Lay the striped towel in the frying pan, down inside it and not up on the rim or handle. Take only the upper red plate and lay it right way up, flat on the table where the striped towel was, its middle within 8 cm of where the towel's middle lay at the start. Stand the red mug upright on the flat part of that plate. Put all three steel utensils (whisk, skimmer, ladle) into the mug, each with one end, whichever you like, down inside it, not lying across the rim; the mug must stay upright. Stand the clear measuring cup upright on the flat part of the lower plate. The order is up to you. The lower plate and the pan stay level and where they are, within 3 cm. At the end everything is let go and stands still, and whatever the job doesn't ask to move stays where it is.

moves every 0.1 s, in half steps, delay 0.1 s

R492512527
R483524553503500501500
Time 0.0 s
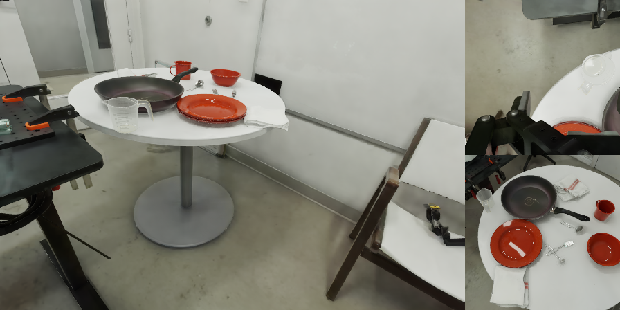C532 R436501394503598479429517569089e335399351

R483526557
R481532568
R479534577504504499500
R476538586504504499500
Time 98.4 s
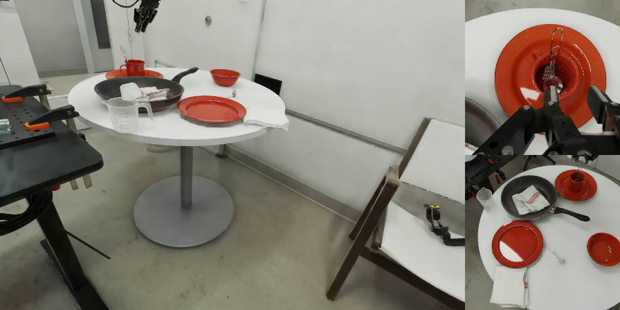C532 R402532533457589517526494596036e382428421

R574538467500472471500
R569532473501476473500
R576532473502476470500
R582534471502474467500
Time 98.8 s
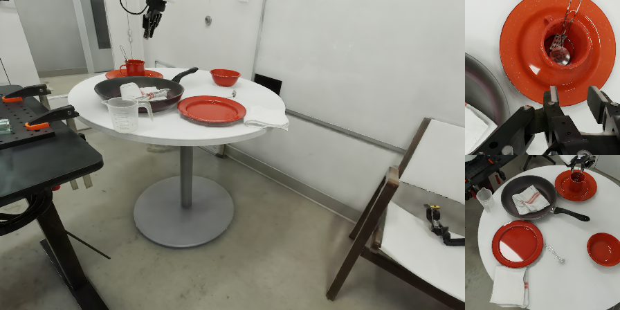C532 R412536528466593514513490599036e383428420

R573530475503476472500
R576530473504476471500
R582530471503474469500
R571526474503476472500
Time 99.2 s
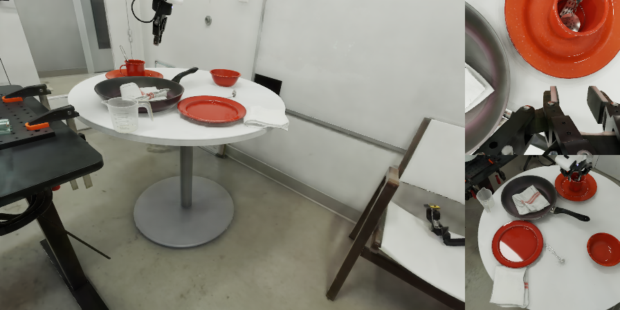C532 R423540525478597514500486599036e383428420

R575526471502476470500
R581526470503474469500
R571522474503476472500
R575524471502474470500
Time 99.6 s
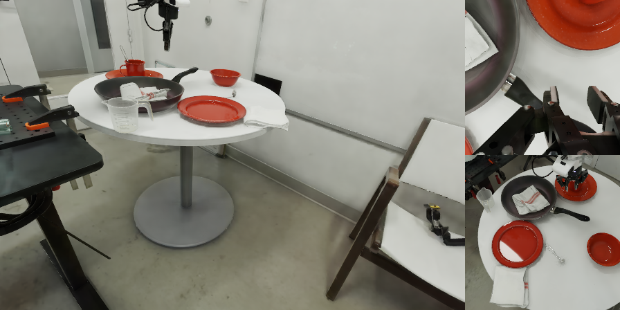C532 R434544521490598514486484598036e384428420

R579524471503472469500
R569522473503476472500
R573524472503476472500
R579526471503472469500
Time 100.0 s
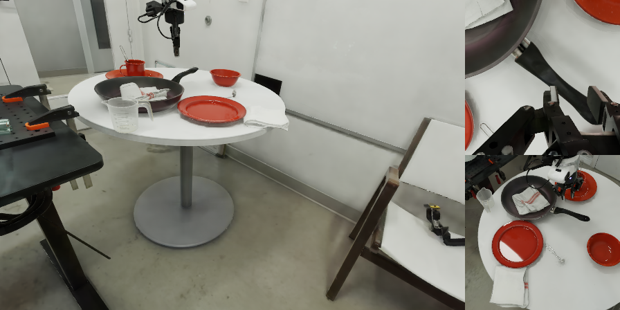C532 R445548517502599517473484595036e386428419

R569524477503476472500
R574528477503474472500
R579530478503472469500
R571530484503474472500
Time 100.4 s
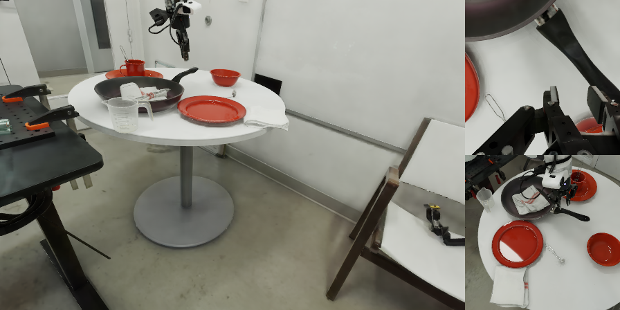C532 R455550512513597521461486591036e387429418

R576534480503474472500
R581536481503472469500
R574532484503476472500
R576538485502476474500
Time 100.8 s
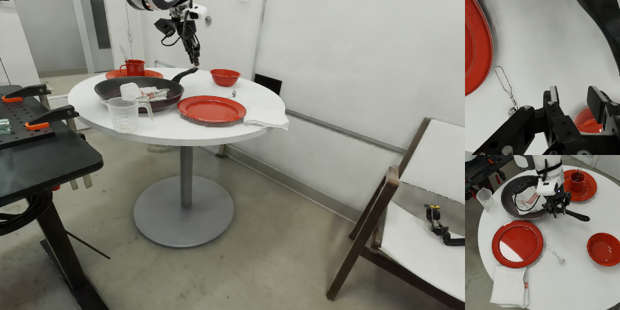C532 R466554508524594526449490585036e390431417

R579540485500476476500
R588544484502476474500
R569536492501482480500
R569540495499486484500
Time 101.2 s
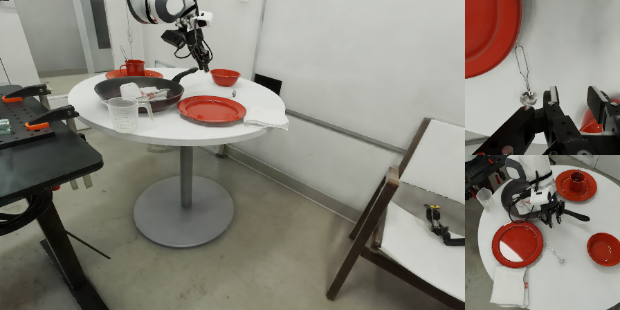C532 R477558503532590530440495580036e395435417

R566538501499488488500
R567536506499488488500
R562536506501488490500
R554534509502490492500
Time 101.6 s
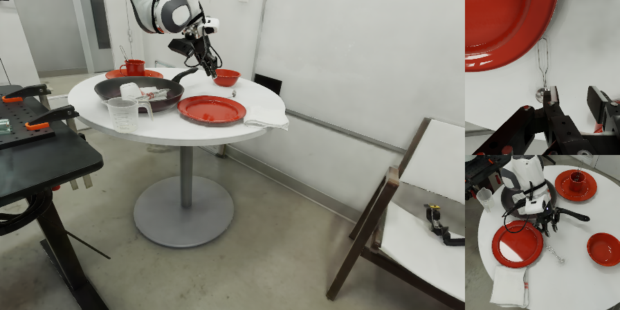C532 R485562499535588531437498578036e399439416

R545532513501492494500
R537528516501492494500
R534524518501492494500
R529522519499494496500
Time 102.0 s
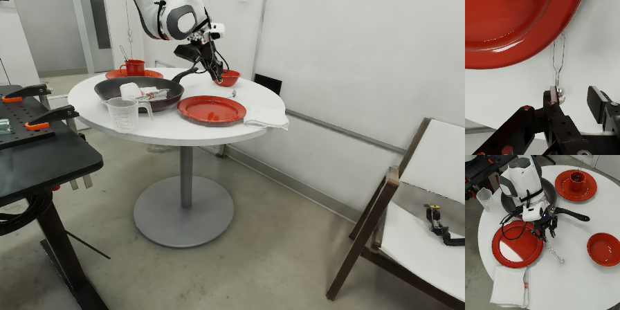C532 R490565497536588532436499576036e403443415

R528522517501494497500
R527522515501494497500
R526522514501494497500
R522520514499494496500
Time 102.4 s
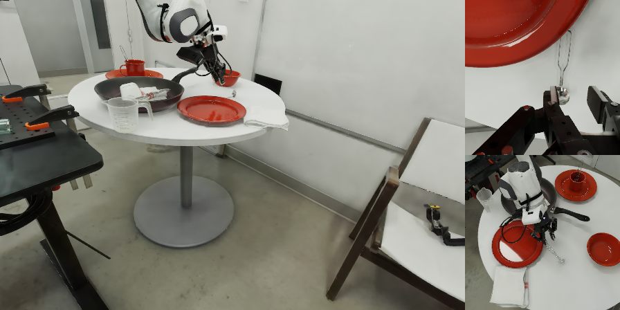C532 R493566497536587532435499576036e405445415

R517518515498494497500
R512516518499494498500
R511514519
R511512517
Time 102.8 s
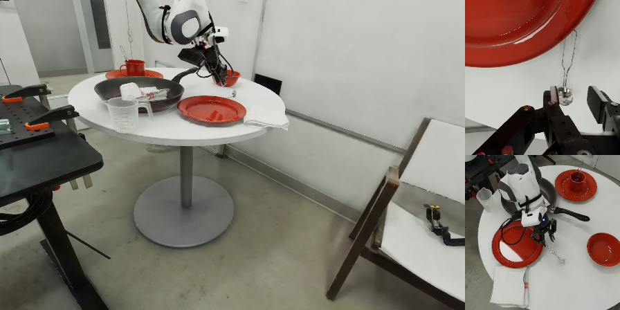C532 R494567497536587533435499576036e406446415

R510512515
R509512513
R506510508
R503506505
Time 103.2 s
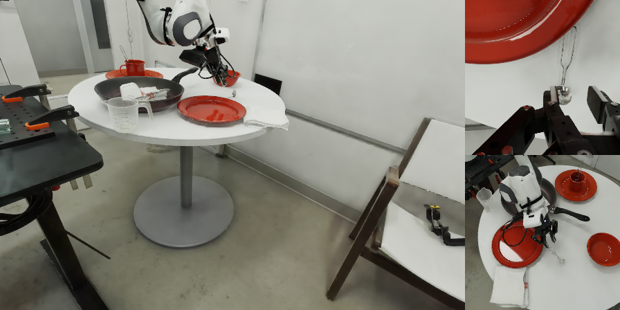C532 R495568499537587533434499575036e406448415

hold
hold
hold
R498498497
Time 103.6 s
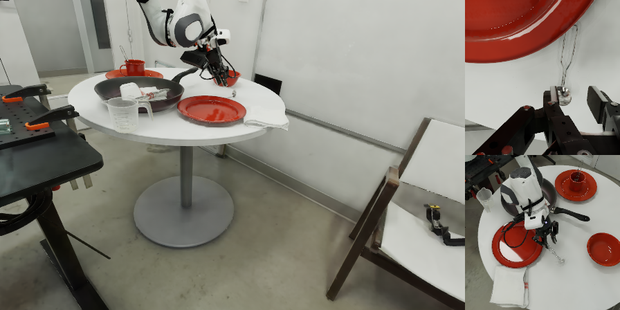C532 R496569500536587533433500574036e407449415

R498498497
R498498497
R496498498
R496498498
R496498498
R498498497
R500524500
R501544504499500498500
R504550507
R507556510
R512550514
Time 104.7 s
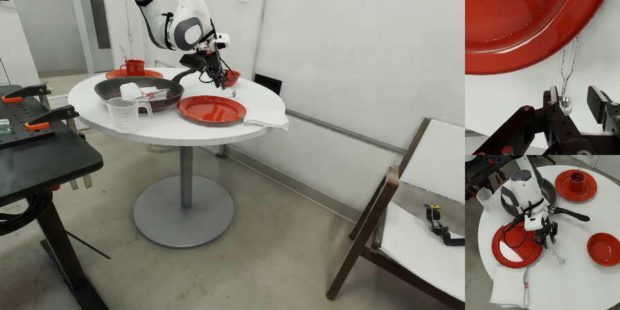C532 R495573499535588532433499574036e407451415

R513544515504500495500
R516532516504500492500
R516526516504500492500
R514522514504500492500
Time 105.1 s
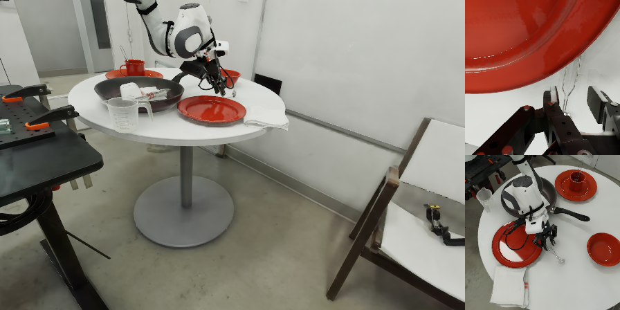C532 R495579499534588532433499574036e409456416

R513520513503500493500
R513520513503500493500
R513520513503500493500
R512518511503500493500
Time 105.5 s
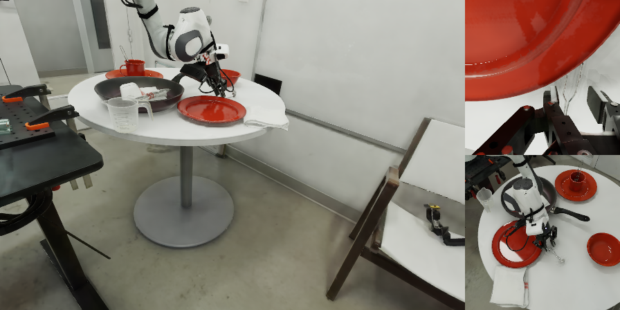C532 R495582499534588532433499574036e409458417

R511516512504500492500
R511514512504500492500
R512510511503500493500
R512508511503500493500
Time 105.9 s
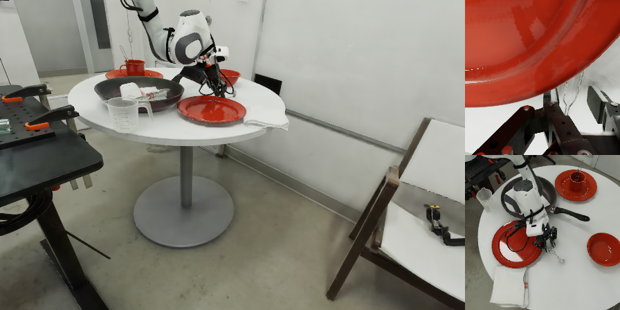C532 R495584499534588532433499574036e409460417

R512506511503500493500
R511506509503500493500
R509506510504502495500
R508506509504502495500
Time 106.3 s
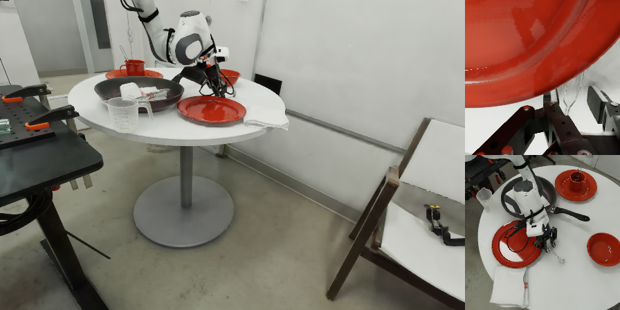C532 R495584499535588532433499574036e409460417

R508504509504502495500
R506504506502502496464
R502502503501500497464
R500504500500500500467
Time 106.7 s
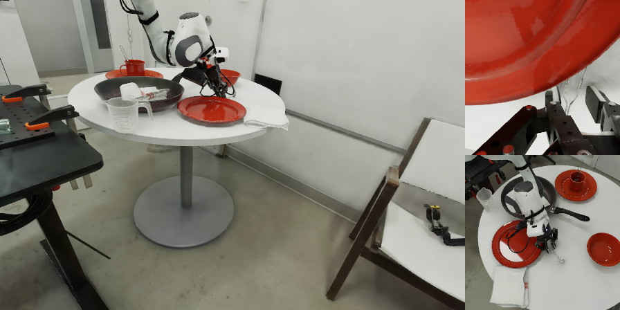C532 R496584501537587533433500574028e409462418

R499504496500500500476
R501506494498502501486
R500506493498500501487
R498504494498500501487
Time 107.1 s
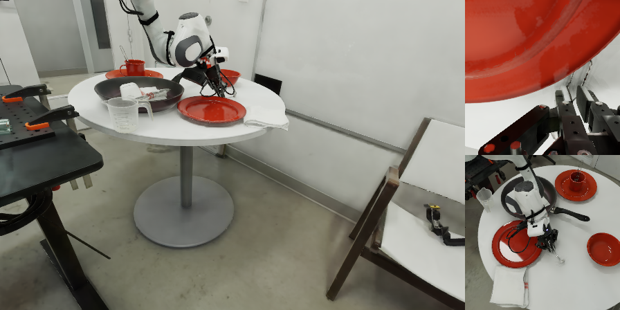C532 R496584501538586534433500574014e409462419

R498504497498500501487
R498504497
R498504497
R498504497
R498504497
R498504497
R498504497
R498504497
R498504497
R498504497
R498504497
R498504497
R498504497
R498504497
R498504497
R498504497
R498504497
R498504497
R496492505
R496478512
R496444512
R497410514
R491366516502502503490
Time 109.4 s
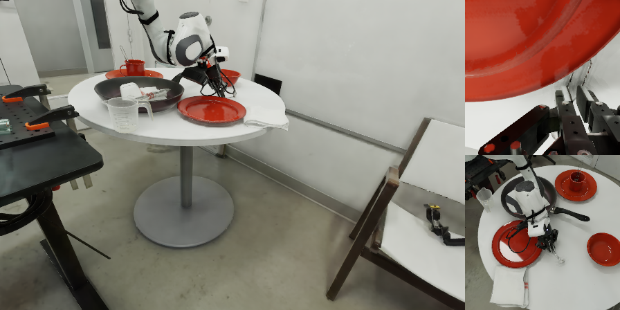C532 R497583501537587532433501574014e408461419

R483328514501504504490
R478354510
R447358511501508512490
R422364514499514520490
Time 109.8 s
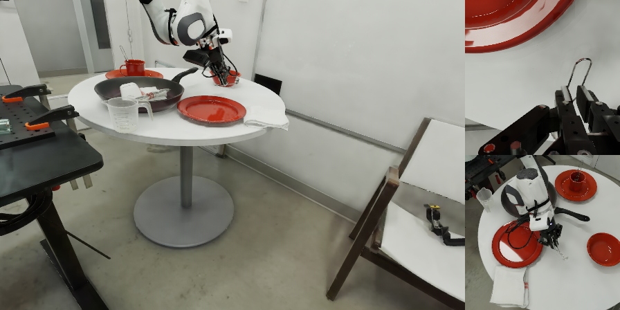C532 R497567504536588531434500575014e405451418

R402384520500520524490
R394398525498522526490
R393416524498524526490
R396434522498524526490
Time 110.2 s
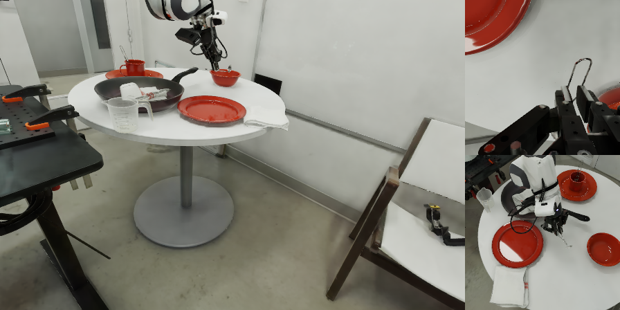C532 R485555508527593526440495580014e398440418

R401444521498526526490
R405448520498526526490
R407448524497526524490
R407448527498526523490
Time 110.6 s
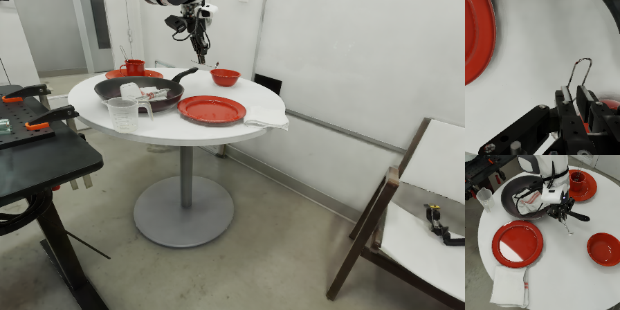C532 R470551511516597520451490586014e393435419

R409446530498526523490e473464489
R410446531500526524490e478468488
R410446534500528524490
R413446535500526524490
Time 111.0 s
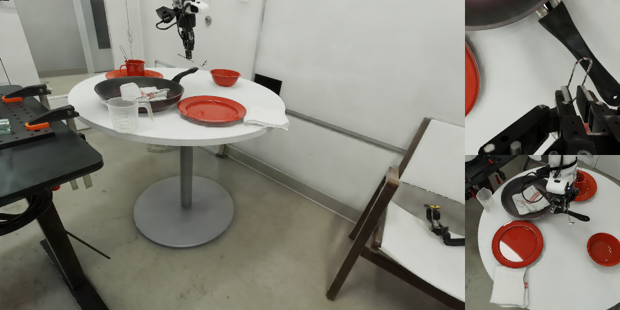C532 R456549515505599516462487592014e389432419

R412446538500526524490
R409446540500526524490
R411448540500526524490
R411448540498528526490
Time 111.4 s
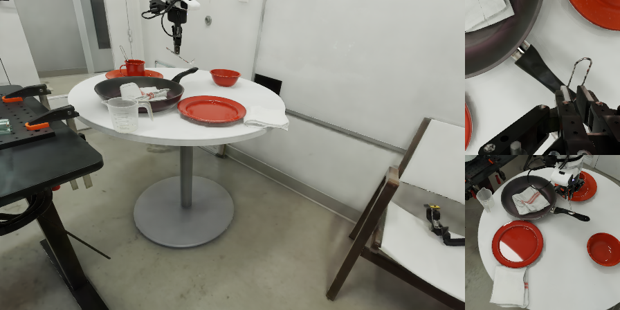C532 R442546519493599513475486596014e387431420

R411448540498528526490
R415448538498528523490
R414448541498526523490
R413448539497526524490
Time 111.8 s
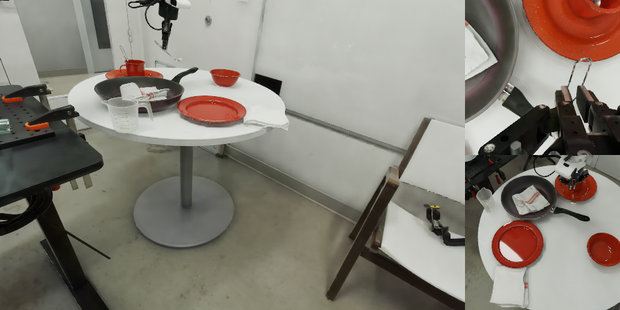C532 R428544523480597511488486598014e385431421

R413448539498526526490
R414448541498528526490
R414450541498528526490
R417452541497528524490
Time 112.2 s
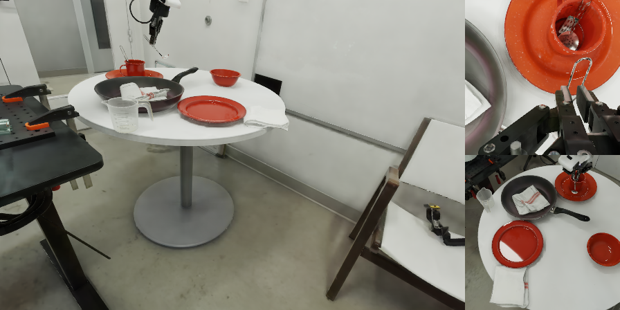C532 R414541528468594511501488599014e383431422

R417454541497528524490
R415454543495528525490
R417456541495528525490
R417458541495528525490
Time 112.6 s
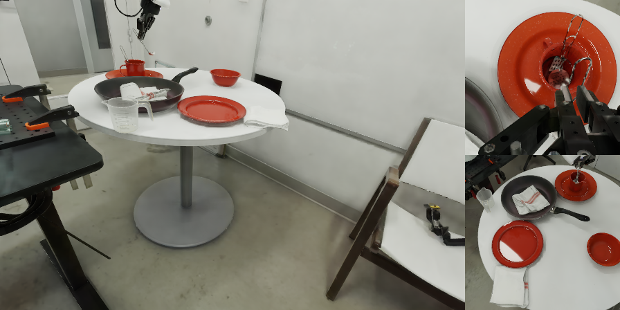C532 R400537532457589513514492599014e382431423

R416460544495528525490
R420462542497526524490
R437486535496522519490
R454510529497518514490
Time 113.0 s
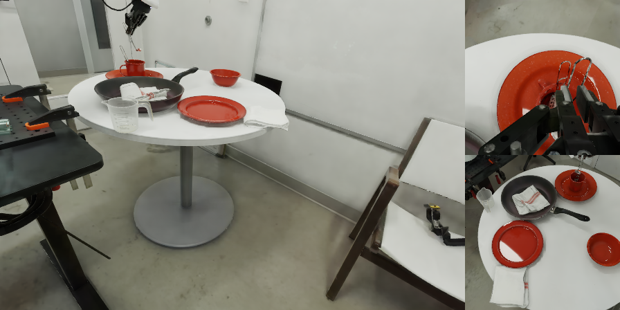C532 R386535537447583516525498597014e381431424

R477528520498514508490
R492538517499512503490
R503542519502510499490
R506540520503510498490
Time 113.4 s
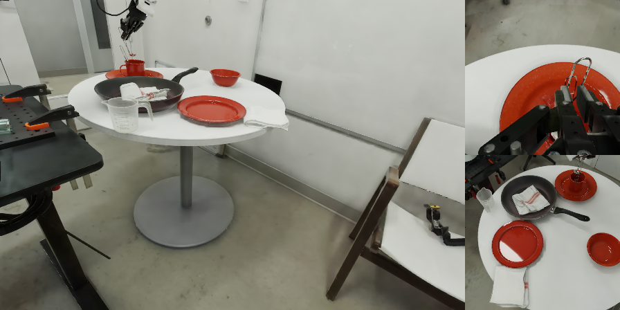C532 R381541537443581515529502596014e381434426

R507538522505508497490
R508536523506506498490
R508518523508506497490
R512514525508504497490
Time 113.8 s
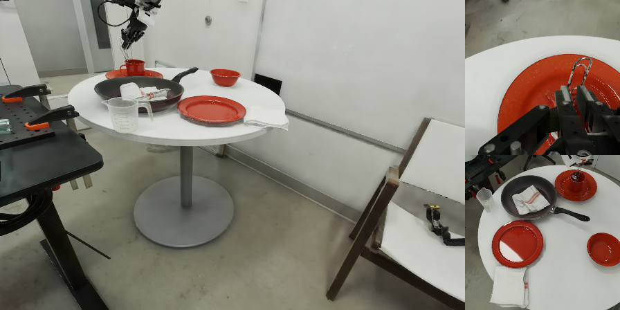C532 R382551536443581515530504595014e382438428

R517510525508504497490
R518510524508504497490
R518504524508504497490
R520502523509504496490
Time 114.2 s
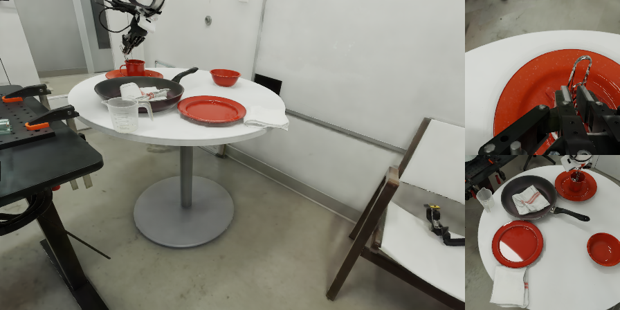C532 R382555536442580515530504595014e383441430

R520498523509504496490
R520498523508506497490
R520498523508506497490
R520498523508506497490
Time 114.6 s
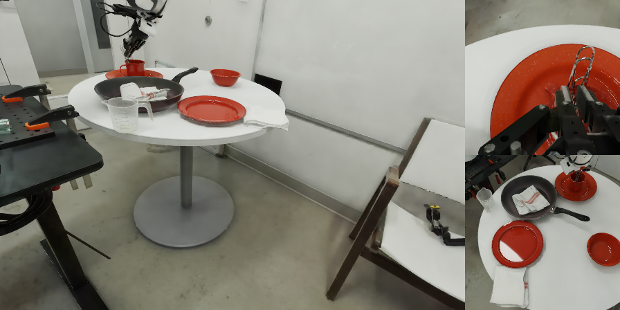C532 R383559536443580515530504595014e384443430

R520496523508504497490
R517490522508504497490
R516486523508504497490
R516482523507504496490
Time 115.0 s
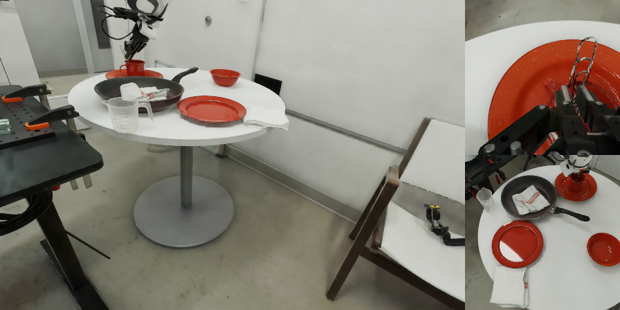C532 R383561536442580515530504595013e384444431

R516480523507504496490
R515480522507504496490
R515480522507504496490
R510482518505504497490
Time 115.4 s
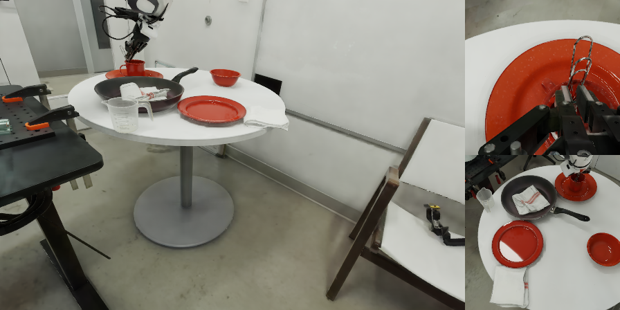C532 R384560537443581516531503595013e384445431

R505486511
R501490504
R499492498
R499494496
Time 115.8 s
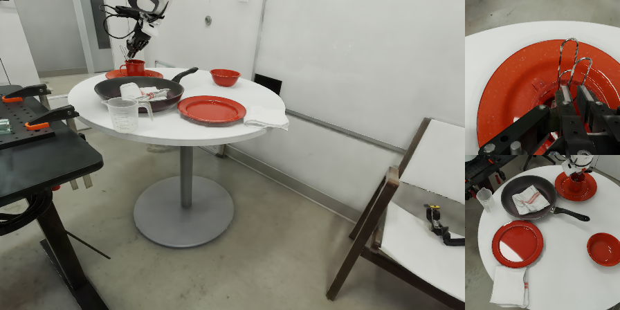C532 R385559539444581519532500595013e384444431

R499496496
R498498494
R498498494
R497500492
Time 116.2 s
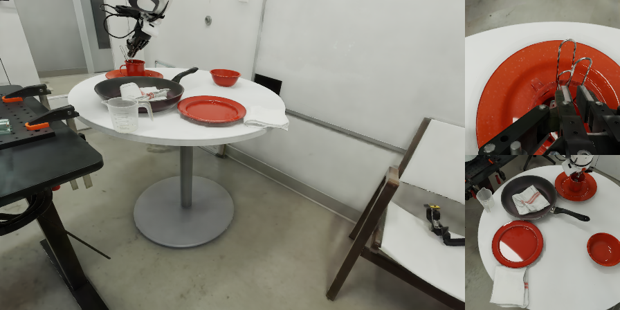C532 R385558539444581519532500595013e385444431

R498500494
R498500494
R499500496
hold
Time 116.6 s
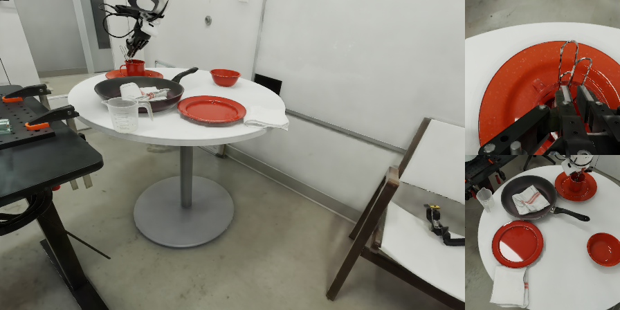C532 R385558539444581519532500595013e384444430

hold
hold
hold
hold
R501502502500500500517
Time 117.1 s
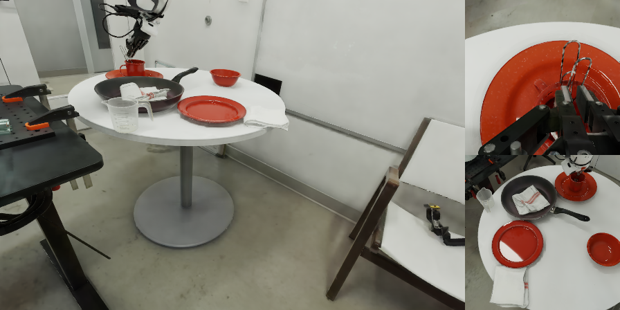C532 R385558538444581518532501595013e384443430

R501500502500500500517
R501500502500500500516
R501500502500500500508
R509468499
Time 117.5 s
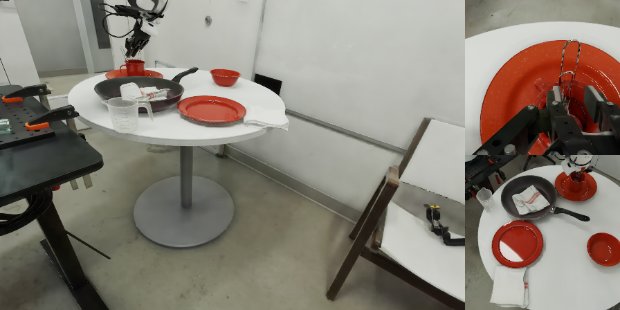C532 R385558538444581518532501595030e384443430

R517434496
R524392486501500502507
R527364472499498503507
R527368433498496501505
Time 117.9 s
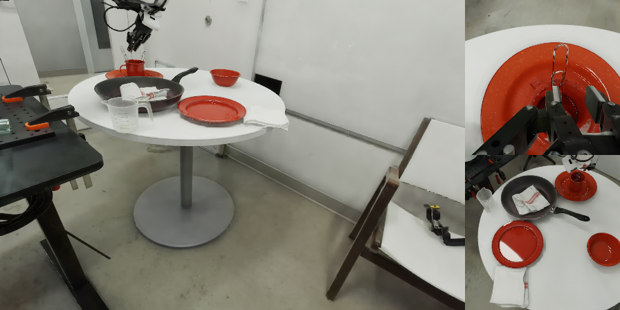C532 R388550539445581520533499594035e384439428

R526386398496496498500
R521432380495496496500
R516468373496494493500
R513494376494490492500
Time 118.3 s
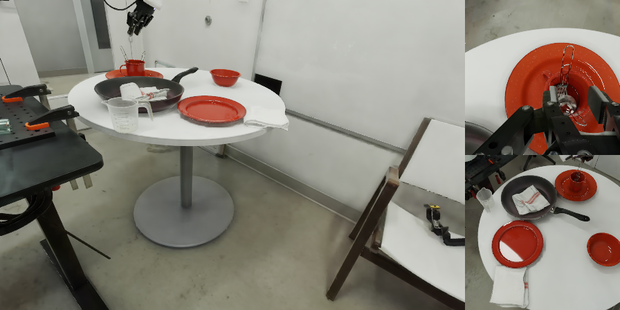C532 R394534529447582520534499594037e383427419

R507502406497490492500
R510504414499492491500
R515504415501492490500
R520504407501490487500
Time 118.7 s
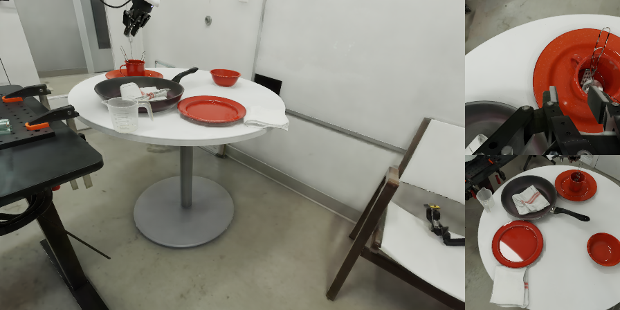C532 R396534515449585515532502595037e381419412

R517500426503492491500
R518498423503492491500
R520496419502492489500
R523498409501492487500
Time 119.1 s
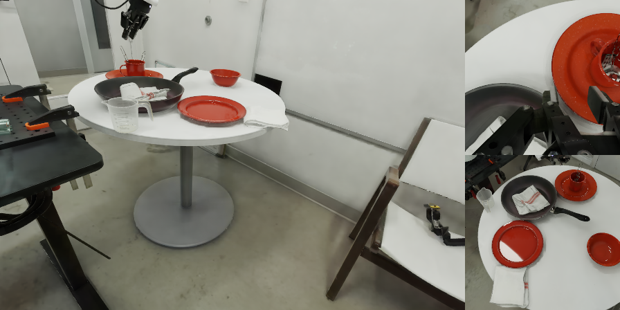C532 R399535503453587513530501596037e378414406

R518496430502492489500
R519496427503492491500
R520496422502492489500
R523498412502490489500
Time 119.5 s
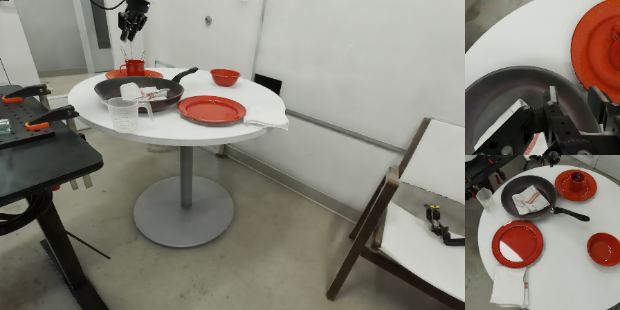C532 R402536491457590511528501596037e375410401

R519496432503492491500
R520496429503492491500
R522496425502492489500
R524498414501490487500
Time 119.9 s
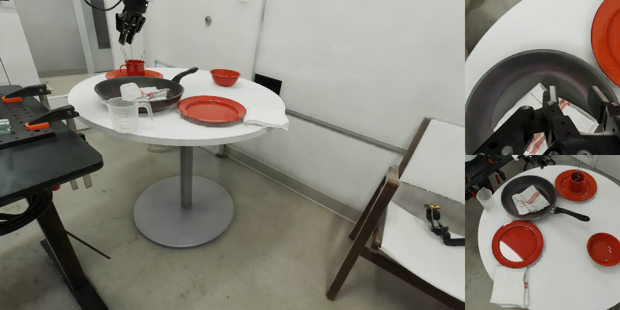C532 R405537480461592509526501597037e372406395

R520496433503492491500
R519494432503492491500
R523494427502490489500
R525496416504490488500
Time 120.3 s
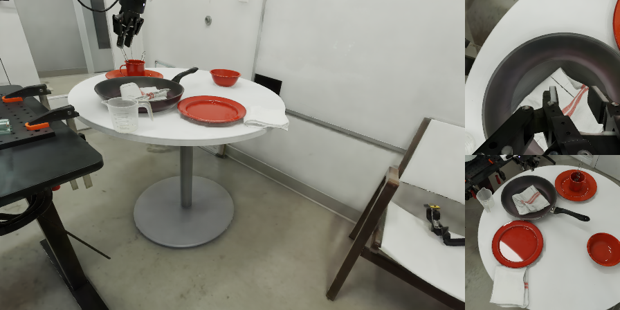C532 R408538468466594507524501597037e369403390

R521494435503492491500
R522494432503492491500
R524494428502490489500
R526496417502490489500
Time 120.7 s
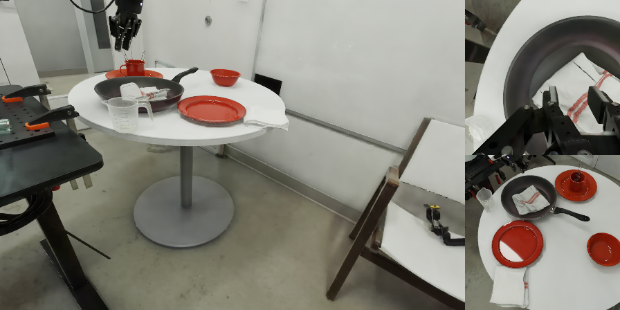C532 R411538456470595506522501597037e366401385

R521494435503492491500
R523494434503492491500
R525494430502490489500
R527494419501490487500
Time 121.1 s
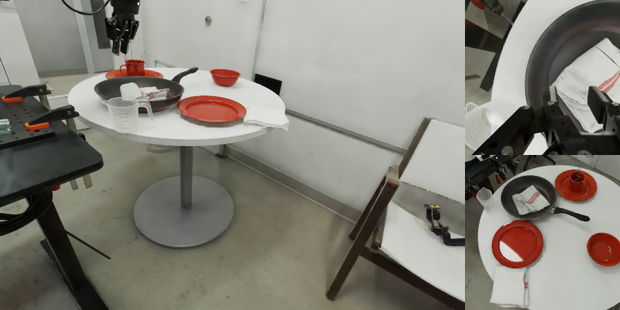C532 R414539445475597504520501598037e363399380

R522494437503492491500
R523492434503492491500
R527494429502490489500
R530494419501490487500
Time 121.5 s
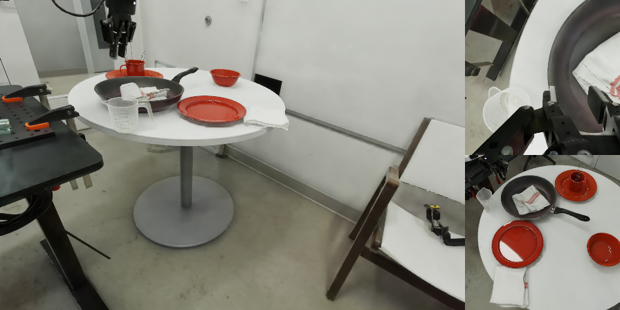C532 R417540434479598502519502598037e360398375

R525494437503492491500
R524498436504492492500
R528502431503492491500
R533506420503490491500
